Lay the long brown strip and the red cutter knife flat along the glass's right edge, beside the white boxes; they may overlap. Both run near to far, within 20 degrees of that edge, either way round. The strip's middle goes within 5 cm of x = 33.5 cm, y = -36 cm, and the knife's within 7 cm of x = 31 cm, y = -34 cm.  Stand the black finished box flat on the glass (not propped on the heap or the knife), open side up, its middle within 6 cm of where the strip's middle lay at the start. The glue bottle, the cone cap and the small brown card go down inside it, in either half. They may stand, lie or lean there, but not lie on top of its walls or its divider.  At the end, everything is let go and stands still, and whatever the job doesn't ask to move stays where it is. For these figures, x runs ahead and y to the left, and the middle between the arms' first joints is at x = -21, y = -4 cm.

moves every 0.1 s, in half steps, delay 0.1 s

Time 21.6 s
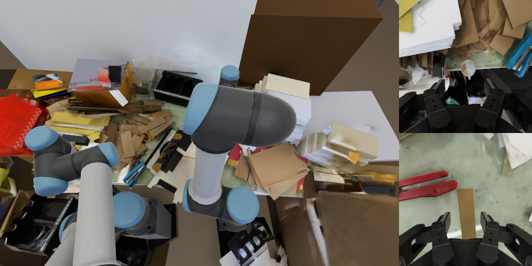C562 R535732403500600499472499404048 L390709318500600500599500488062

R502496501
hold
R502496501
R501496502
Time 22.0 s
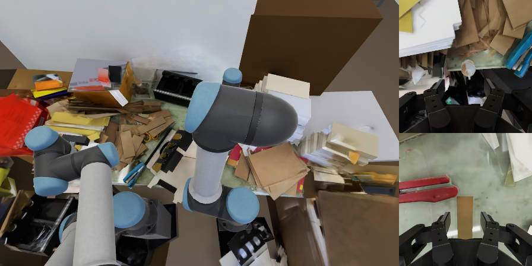C562 R536733402500600500476500403048 L390709318500600500599500488062

hold
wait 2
R502510499
R502522499
R502528499
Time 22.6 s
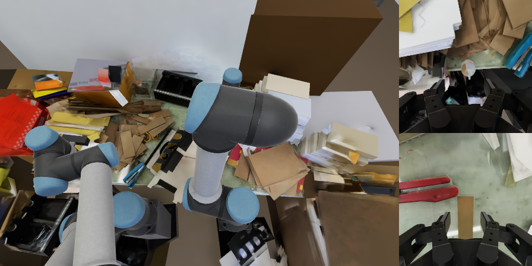C562 R537733402500600500476500403048 L390709318500600500599500488062

R500526500
R499520498
R499516498
R499510496
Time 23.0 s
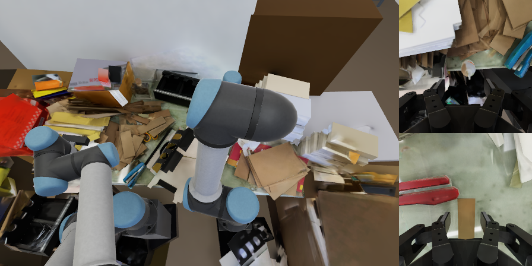C562 R537737403500600501476501403048 L390709318500600500599500488062

R499508498
R499506498
R499504498
R499504498
R499504498
hold
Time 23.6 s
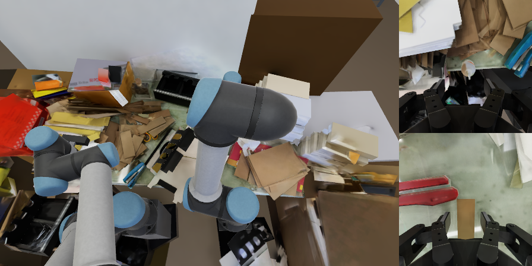C562 R537738402500600500476500403048 L390709318500600500599500488062

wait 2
R499502498
R499504498
R500504500
hold
R500500500500502500460
R500500500500502500460
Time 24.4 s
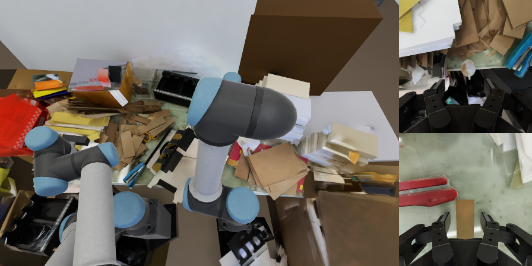C562 R537738402500600500476500403047 L390709318500600500599500488062

R500500500500502500460
R501500502500500500470
R501498502500500500473
R500500500500500500473
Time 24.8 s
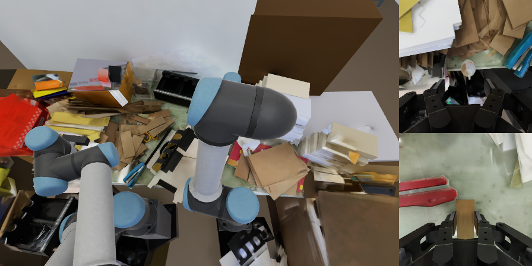C562 R537738402500600500476500403027 L390709318500600500599500488062

R500500500500500500473
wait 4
R500500500500498500490
R500500500500496500490
R500498500
R500496500
R505466495
